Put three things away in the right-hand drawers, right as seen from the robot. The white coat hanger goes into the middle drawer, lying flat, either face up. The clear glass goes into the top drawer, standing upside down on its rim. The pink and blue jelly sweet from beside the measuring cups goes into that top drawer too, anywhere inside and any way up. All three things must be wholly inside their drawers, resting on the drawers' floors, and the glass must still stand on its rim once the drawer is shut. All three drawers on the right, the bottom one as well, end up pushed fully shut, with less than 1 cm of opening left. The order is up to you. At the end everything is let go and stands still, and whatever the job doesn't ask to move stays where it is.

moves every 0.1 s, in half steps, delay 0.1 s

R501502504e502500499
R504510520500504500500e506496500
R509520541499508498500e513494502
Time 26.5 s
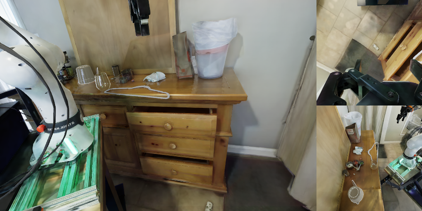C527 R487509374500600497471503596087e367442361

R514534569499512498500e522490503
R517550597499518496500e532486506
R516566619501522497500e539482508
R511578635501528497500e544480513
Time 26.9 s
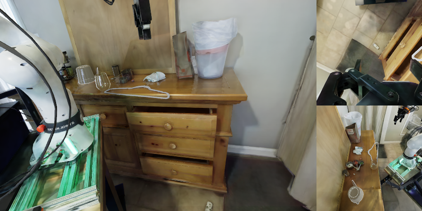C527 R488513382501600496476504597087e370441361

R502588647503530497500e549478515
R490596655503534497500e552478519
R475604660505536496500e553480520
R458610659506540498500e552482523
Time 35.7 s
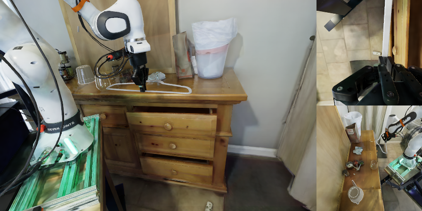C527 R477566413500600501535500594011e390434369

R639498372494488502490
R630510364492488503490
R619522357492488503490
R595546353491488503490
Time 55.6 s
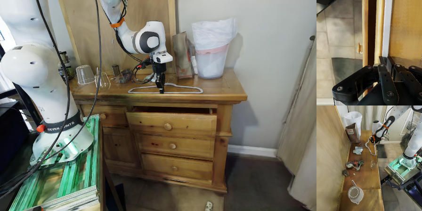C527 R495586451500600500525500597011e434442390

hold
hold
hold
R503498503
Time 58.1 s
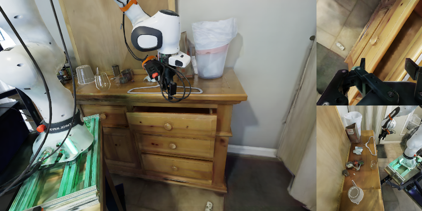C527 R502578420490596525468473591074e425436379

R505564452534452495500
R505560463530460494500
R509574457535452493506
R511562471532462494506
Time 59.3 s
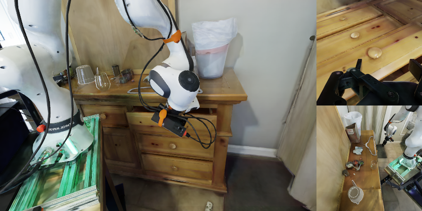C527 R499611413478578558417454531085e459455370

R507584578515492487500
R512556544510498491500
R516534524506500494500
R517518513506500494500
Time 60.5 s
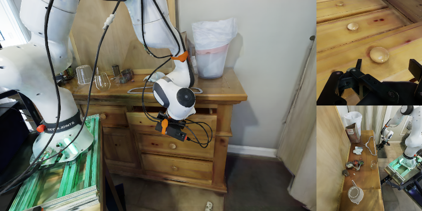C527 R500624426480575563412458522085e470468370

hold
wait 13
R495512510
R492526520
R490538528
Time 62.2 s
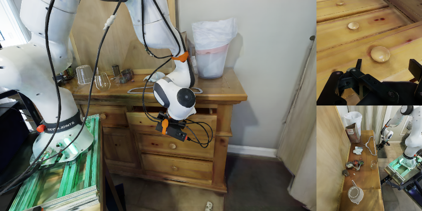C527 R500624426480575563412458522085e471468370

R487550536
R489554537
R495556537
R501556534
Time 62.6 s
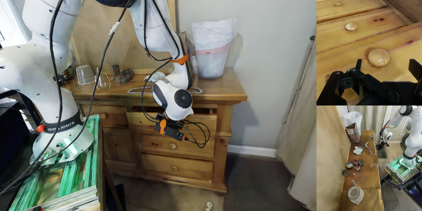C527 R497628430480575562412458523085e472471371

R502554533
R504544526
R506534519
R508524512
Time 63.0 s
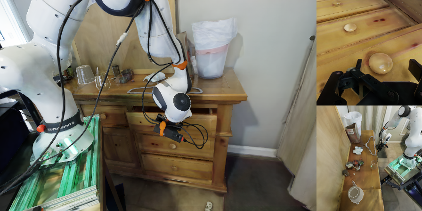C527 R497632433479575562412457523085e475475372

R508518510
R507516508502500499460
R502512506500500500460
R501508502500500500460
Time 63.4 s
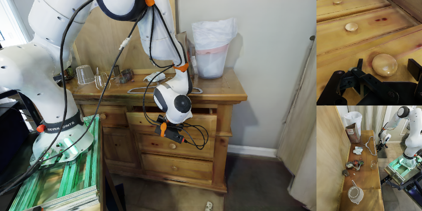C527 R498634434480575563412458522076e476478373

R498502501500500500460
R500498500500500500460
R499496498500500500460
R501496497500500500460
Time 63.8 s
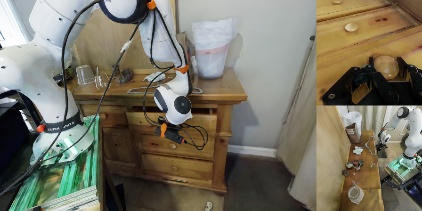C527 R497636435480575563412457522046e477479373

R501496497500500500460
R501496497500500500460
R501496497
R501496497
R501496497
R501496497
R496496474
R489496453
R480496414
R471496379
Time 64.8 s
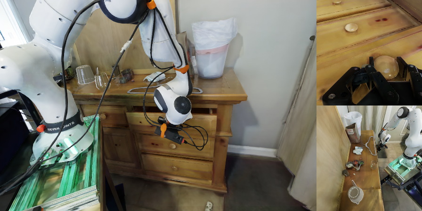C527 R497636434480575563412457522046e477479372

R463496348
R459496330
R462496340
R466496359
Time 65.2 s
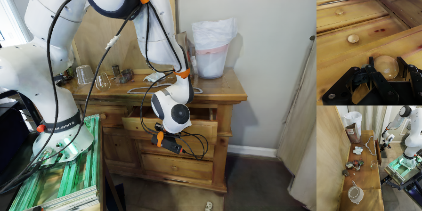C527 R493636418480574564412457522046e475476365

R476496388
R481496409
R487496428
R490496438
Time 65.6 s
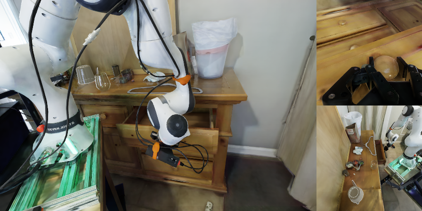C527 R489635403480574564412457522046e473474358

R493496452
R496496463
R498496469
R499496473
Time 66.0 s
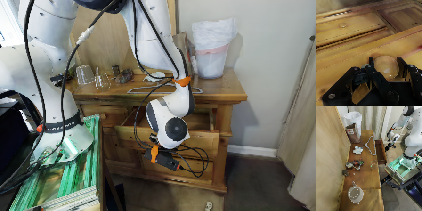C527 R488635400480574564412457522046e472474356

R499496473
R500496475
R499496473
R500496475
R499496473498500501529
R499496473498500501529
R499496473498500501529
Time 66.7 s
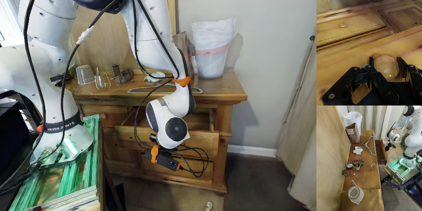C527 R488636399480574564412457522050e472474356

R498494480498498501521
R501464464501498502512
R506436448
R516400446493506504500
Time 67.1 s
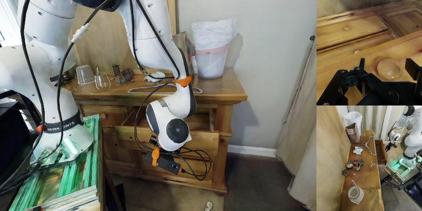C527 R490635394480576562412459522075e471472355

R524374456485514505500
R531344492468526506500
R535326524456534508500
R531320551446538509500
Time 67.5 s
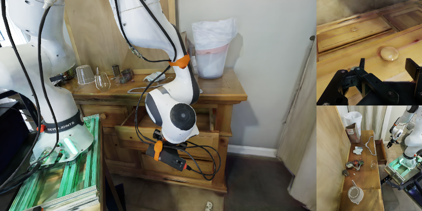C527 R497620385485581557414460533075e461460358

R524326561442540509500
R506372551457530504500
R491390556461534504500
R481402557463538504500
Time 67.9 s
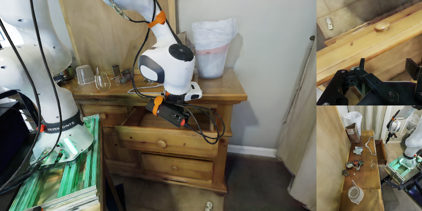C527 R504596394490592538423469555075e441443371

R465412579464544506494
R453414606468546504494
R430426633475548502489
R413438645481548500495
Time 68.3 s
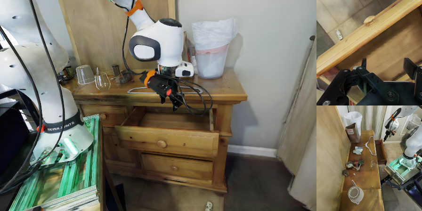C527 R501583406492597524436477574069e426436376

R403448648483548499492
R401452646483548499500
R403454646485548499492
R405456647485546499495
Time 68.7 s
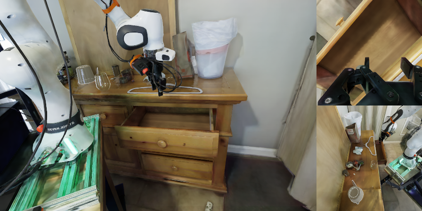C527 R488575430496599517455483588060e412434380

R405456647487546500492
R406456649486546502500
R407452653487548504492
R407452659487548504500
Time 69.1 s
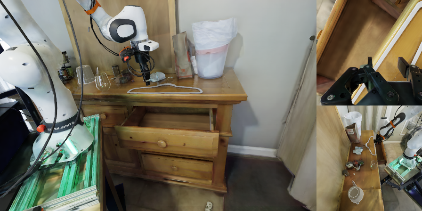C527 R475568451501599510475490596050e403434382

R408454663487546506493
R408458667490546508500
R410474673490544509494
R411488677493542511500
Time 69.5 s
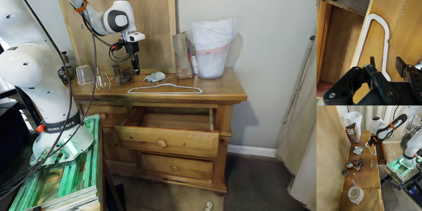C527 R462560473505600503497497600042e403434386

R413508684496538514500
R415526690499536515500
R422542684499532517500
R429554675499528517500
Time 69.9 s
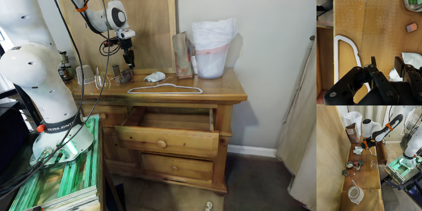C527 R451557496507600501514498599039e418438393

R453564638497520516500
R475568603496514514500
R487554563496510512500
R492536539496508508500
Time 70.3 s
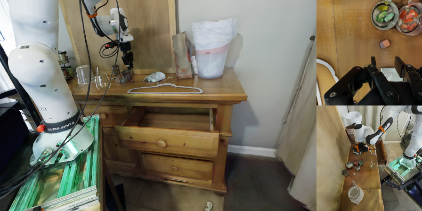C527 R445564514503600502522497597039e432446405

R489520523496506506500
R484508516495504504500
R483506512
R483506512
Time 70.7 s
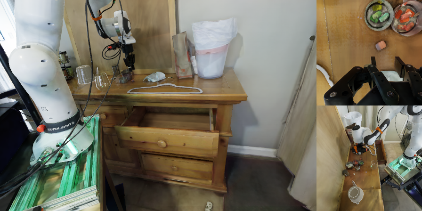C527 R446567517501600501524498597039e436450409

R485508511
R490510508
R497508503
R503504501
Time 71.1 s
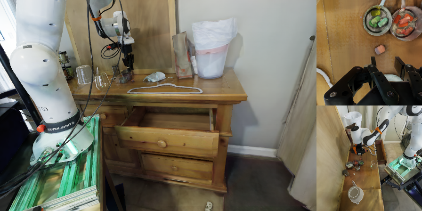C527 R444567518500600500525500597039e436451410

hold
hold
R499496498
R499496496
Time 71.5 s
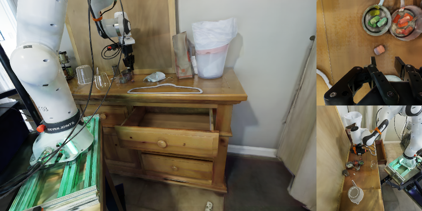C527 R444568518500600500525500597039e437452411

R499498496
R499498496
R499498496
R499498496
R499498496
R499498496
R499498496
R499498496
R501498496
R501498496
R501498496
R501500496
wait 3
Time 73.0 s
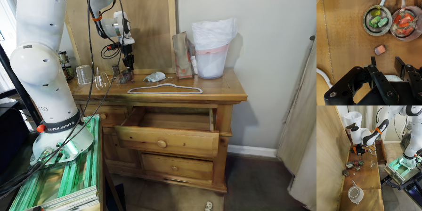C527 R444567518500600500525500597039e436451410

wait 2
R503514501502478499500
R502528499502454499500
R500540500503436501500
R496550506503428503500
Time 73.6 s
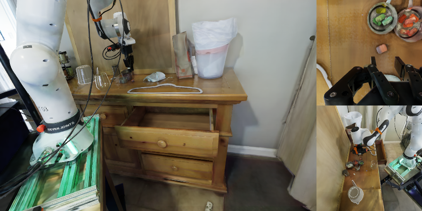C527 R445569517502600499513501599039e437451410

R496556512504432505500
R494558515504438505500
R493560517504458507500
R492560520504476507500
